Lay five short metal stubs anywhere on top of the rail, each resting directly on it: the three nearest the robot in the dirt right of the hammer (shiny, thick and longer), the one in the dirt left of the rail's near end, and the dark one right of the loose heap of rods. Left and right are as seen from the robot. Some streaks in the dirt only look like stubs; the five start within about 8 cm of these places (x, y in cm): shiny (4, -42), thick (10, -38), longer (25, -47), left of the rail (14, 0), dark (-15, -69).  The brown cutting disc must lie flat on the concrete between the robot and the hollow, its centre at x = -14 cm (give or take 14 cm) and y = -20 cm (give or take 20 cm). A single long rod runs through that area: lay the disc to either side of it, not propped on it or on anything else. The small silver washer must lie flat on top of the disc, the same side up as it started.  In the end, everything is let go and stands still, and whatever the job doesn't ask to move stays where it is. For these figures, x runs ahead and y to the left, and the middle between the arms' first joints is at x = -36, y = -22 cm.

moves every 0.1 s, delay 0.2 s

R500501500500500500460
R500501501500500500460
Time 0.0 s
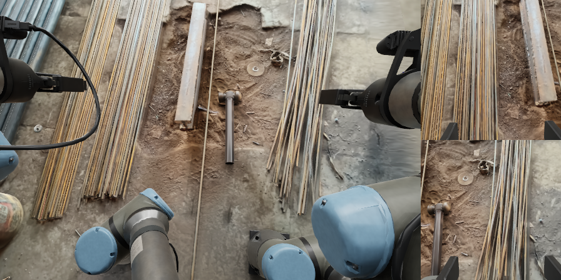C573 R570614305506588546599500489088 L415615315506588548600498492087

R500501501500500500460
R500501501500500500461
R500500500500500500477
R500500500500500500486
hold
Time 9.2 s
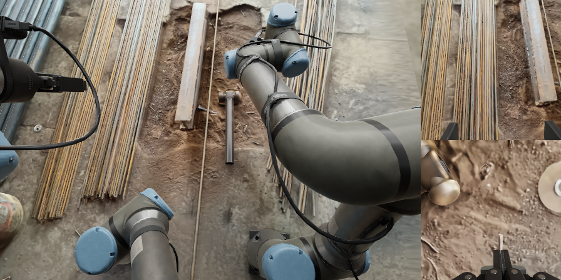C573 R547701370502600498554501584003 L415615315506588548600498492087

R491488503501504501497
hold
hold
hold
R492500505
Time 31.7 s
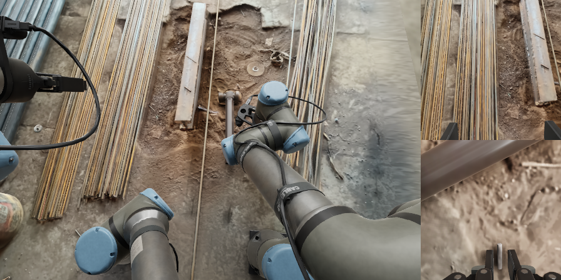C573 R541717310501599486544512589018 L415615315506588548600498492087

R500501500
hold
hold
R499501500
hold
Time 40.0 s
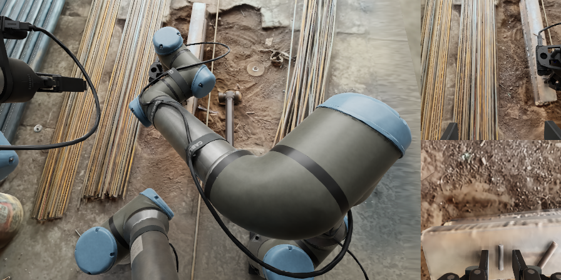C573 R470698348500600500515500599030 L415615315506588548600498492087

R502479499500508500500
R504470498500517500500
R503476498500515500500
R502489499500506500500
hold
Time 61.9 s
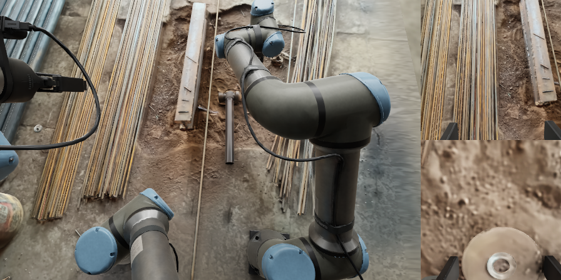C573 R546726401508599493556501583087 L415615315506588548600498492087

R500499498499500500460
R500499499499500500460
R500499499499500500460
hold
hold
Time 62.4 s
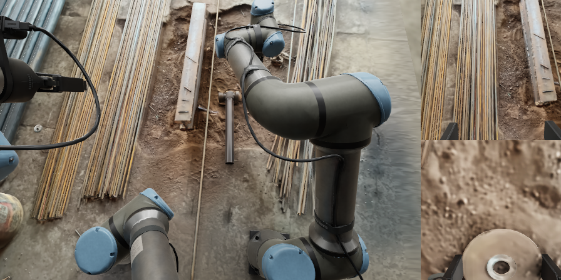C573 R546726401508599494556501583079 L415615315506588548600498492087

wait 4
R500498500
R500495500
R499487497501495501490
R498479495501490501490
R495469484501483502490
R492465475501479502490
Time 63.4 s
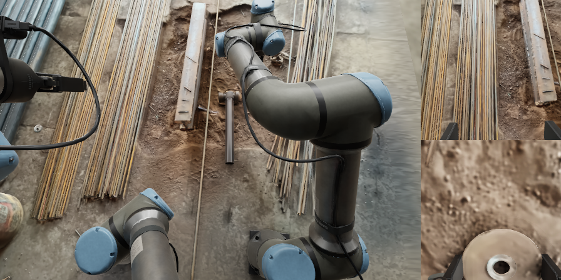C573 R546723401508599493554501584079 L415615315506588548600498492087

R489462464501477503490
R488463461501477503490
R492477474500486502490
R496489489500494501490
hold
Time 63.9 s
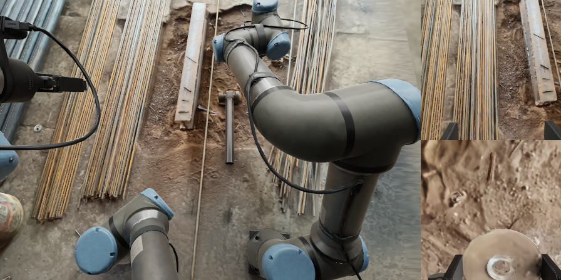C573 R542709388506600497525502597079 L415615315506588548600498492087

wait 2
R496499497
R485496489501498500490
R468492475501496500490
R453488459501494501490
R442487444501492501490
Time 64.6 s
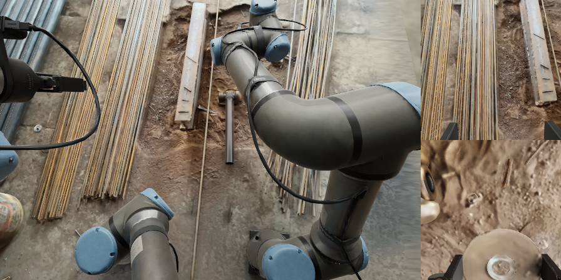C573 R538707384505600497521502598079 L415615315506588548600498492087

R437487430501491501490
R437488417501490501490
R442490406501489501490
R450494397501488502490
R460499392500488501490
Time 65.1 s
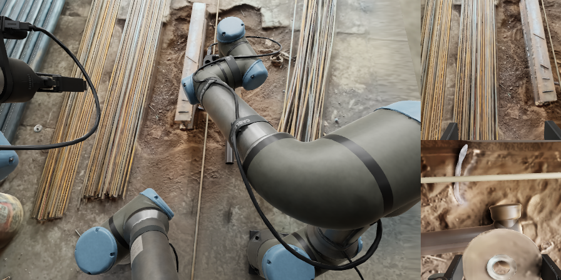C573 R512702355504600499508501600079 L415615315506588548600498492087

R473505390500488502490
R486510393500488501490
R499514400501488502490
R508517409500489501490
R515519421500490502490
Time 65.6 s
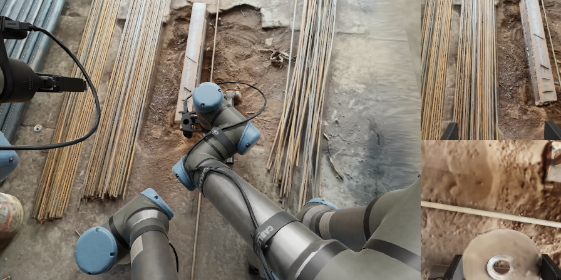C573 R498703306502600500488500599079 L415615315506588548600498492087

R518520434500491501490
R519519448500493501490
R516515463500495500490
R511509478
R505504491
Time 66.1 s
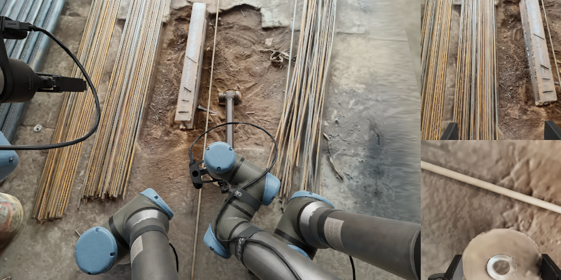C573 R505712275501600500474500597079 L415615315506588548600498492087

R502501497
R500501500
hold
hold
hold
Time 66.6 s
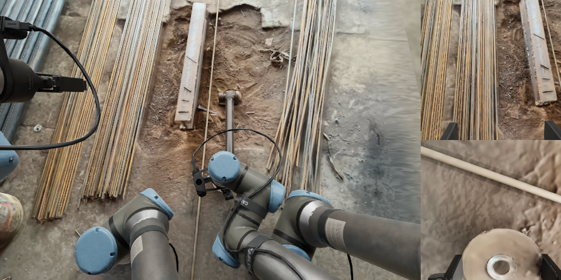C573 R507713271500600500473500596079 L415615315506588548600498492087

hold
R501501500
R500502500
R500503500
R500503500
R501502500
R501502500
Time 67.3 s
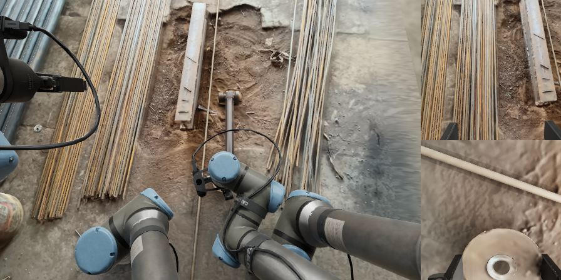C573 R507714271500600500473500596079 L415615315506588548600498492087

R500503500
R500503500
R500503500
R501502500
R500503500
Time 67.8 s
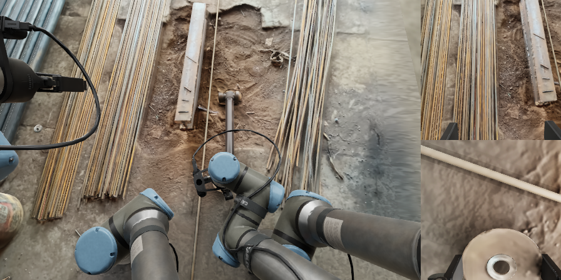C573 R507715271500600500473500596079 L415615315506588548600498492087

R500503500
R500503500
R501503500
R500502500
R500503500
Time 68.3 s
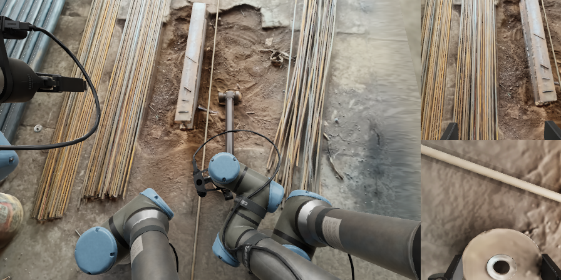C573 R507716271500600500473500596079 L415615315506588548600498492087

R500503500
R500503500
R501503500
R500502500
R500503500
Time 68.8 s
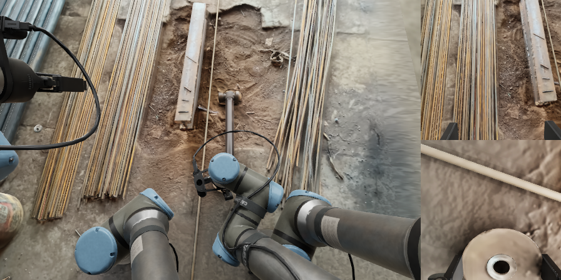C573 R507717271500600500473500596079 L415615315506588548600498492087

R500503500
R500503500
R501503500
R500502500
hold
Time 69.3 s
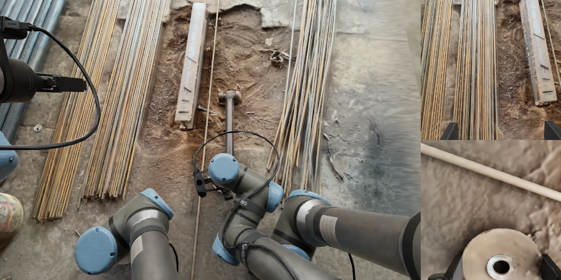C573 R507718271500600500473500596079 L415615315506588548600498492087

hold
hold
hold
R500500500500499501514
R500500500500499501508
R501498500500499500508
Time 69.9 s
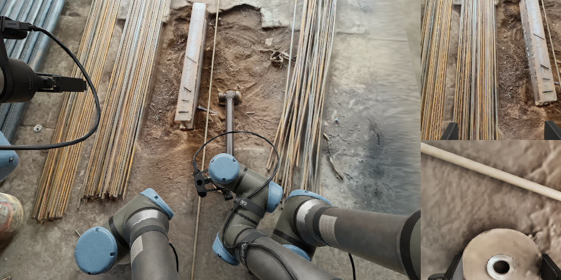C573 R507719271500600500473500596079 L415615315506588548600498492087

R501495500500500500505
R505487503500504500500
R508482505500508501500
R518474510500513500500
R526470513500515500500
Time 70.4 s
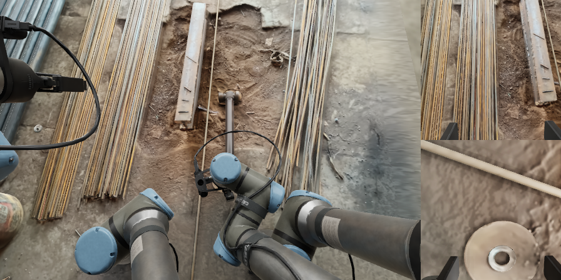C573 R508716271500600500475500597087 L415615315506588548600498492087

R534466517500517500500
R538466519500517501500
R540466520500517501500
R540466520500516501500
R540466519500516500500
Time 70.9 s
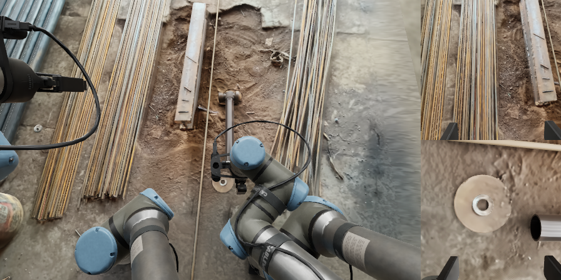C573 R522703278500600500499500600087 L415615315506588548600498492087

R541467520500516500500
R542467520501517500500
R542467520501517500500
R541466519500517500500
R541466520500517500500
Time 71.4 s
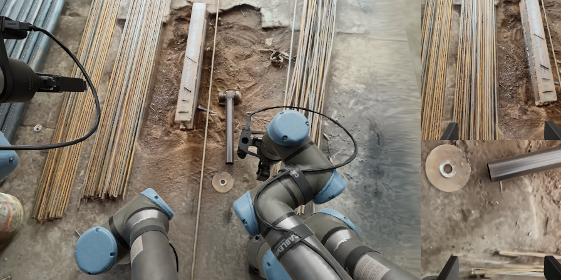C573 R541688287500600500525500597087 L415615315506588548600498492087

R540466520500517500500
R540465519500516500500
R526477512500510500500
R511490505500504500500
hold
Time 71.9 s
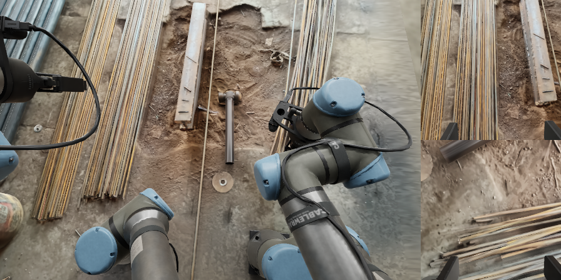C573 R559673295500600499550500587087 L415615315506588548600498492087

hold
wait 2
L500501500500500500468
L500501501500500500468
L500501501500500500469
L500501500500500500485
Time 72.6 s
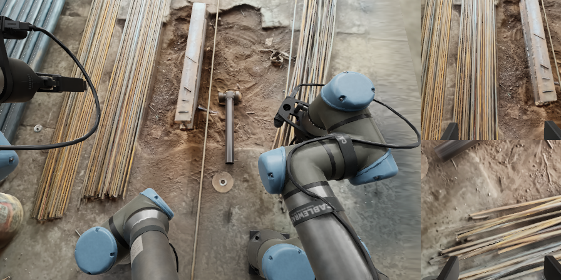C573 R560671296500600499551500586087 L415615315505588548600498492079

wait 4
L500501501
L499504504499504501500
L496509509499508503500
L494514514498513505500
L493519518497516507500
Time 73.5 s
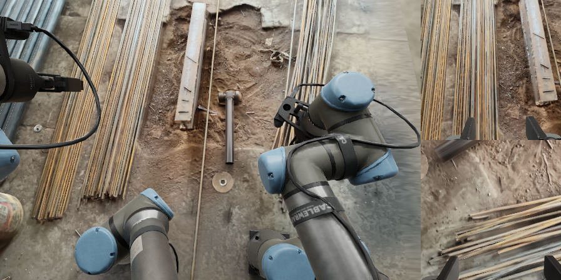C573 R560671296500600500551500586087 L415616316506588547599499489056

L493525521496519508500
L492530524496523509500
L493535527496526510500
L495540529495529511500
L497546530495531511500
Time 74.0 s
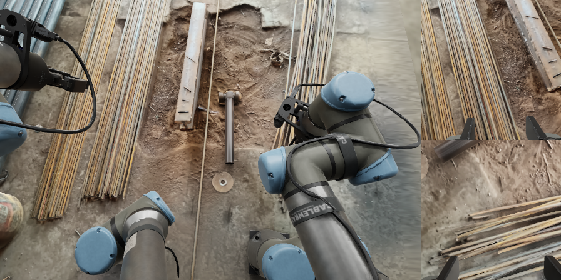C573 R560671296500600500551500586087 L412626325508591541592509461056

L499550531495533511500
L502555530495535511500
L506558529494536511500
L509561527494537511500
L511563525494537510500
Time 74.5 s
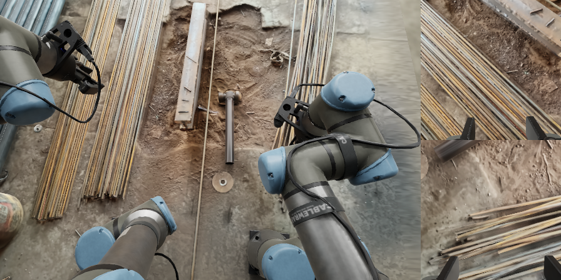C573 R560671296500600500551500586087 L411648338510595528558518421056

L513564522495538509500
L515564518495537508500
L517563515495536508500
L518562511494535508500
L518559508494533507500
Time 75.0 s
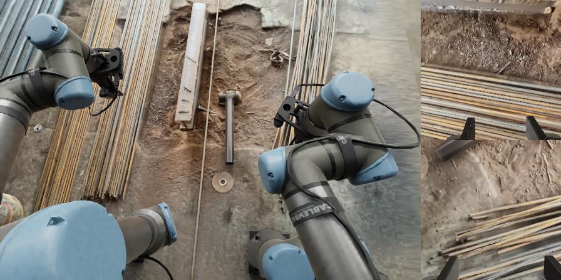C573 R560671296500600500551500586087 L417676349508599515501515401056

L518556505495531506500
L517551503496528504500
L516545501496525504500
L514538499496521503500
L511531498497517503500
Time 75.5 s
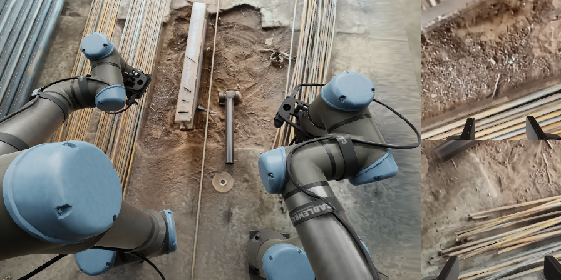C573 R560671296500600500551500586087 L425702352503600504453505412056

L508523498498513502500
L505514499499508501500
L503507500499503500500
L500502500
hold
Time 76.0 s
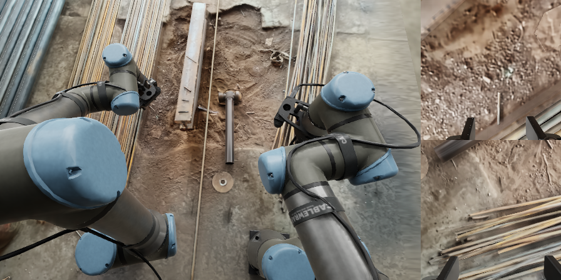C573 R560671296500600500551500586087 L429713351500600500434500425056

hold
hold
L502500499500501501460
L505500498499501501460
L507501497498501502460
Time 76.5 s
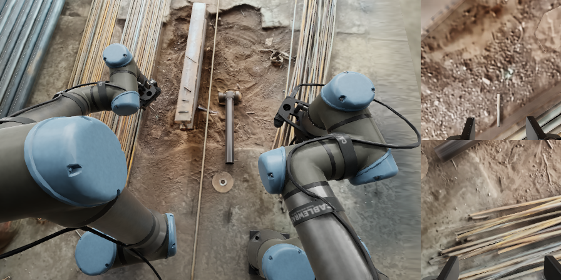C573 R560671296500600500551500586087 L429713351500600500434500425056

L507502496498501502473
L506505497498501502489
L504506497
L502508498
L501507499
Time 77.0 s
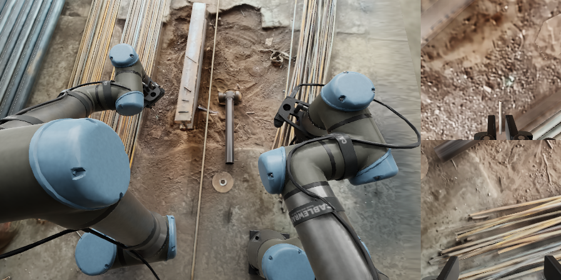C573 R560671296500600500551500586087 L431714350498600497433496426013

L501509499
L500507499
L500507499
L500506499
L500506499
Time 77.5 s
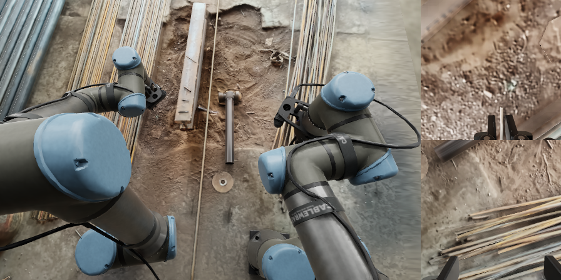C573 R560671296500600500551500586087 L432717350498600497433496426013

L500505499
L500504499
L500504499
L500504499
L500504499
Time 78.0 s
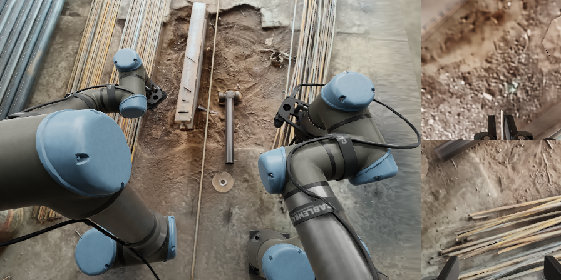C573 R560671296500600500551500586087 L432719350498600497433496426013

L500504499
L500504499
L500504499
L500504499
L500504499
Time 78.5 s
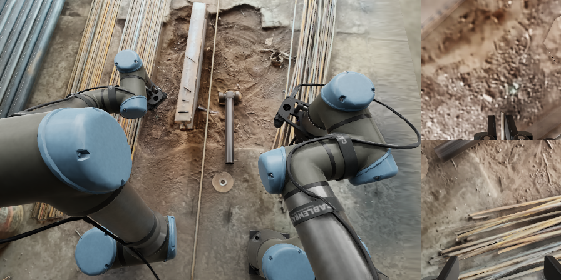C573 R560671296500600500551500586087 L432720350498600497433496426013

L500504499
L500504499
L500504499
L499504499
L499503499
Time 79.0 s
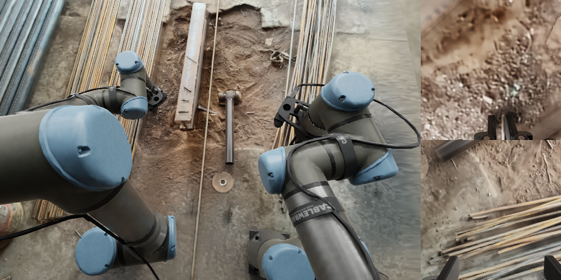C573 R560671296500600500551500586087 L432722349498600497433496426013

hold
hold
hold
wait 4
L500501499499500500487
L500501499499500500487
